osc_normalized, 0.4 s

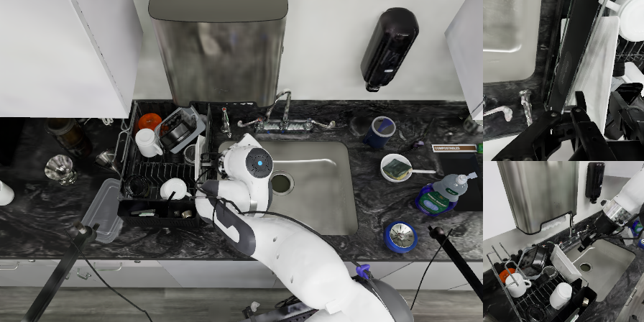R 618 126 283, 49 24 -84, 9 94 32, 32. Camera 95 193 1330, 43 -13 -89, -29 -96 0

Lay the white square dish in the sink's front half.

[0.038, 0.072, -0.007, 0.014, -0.017, -0.020, 0.28]
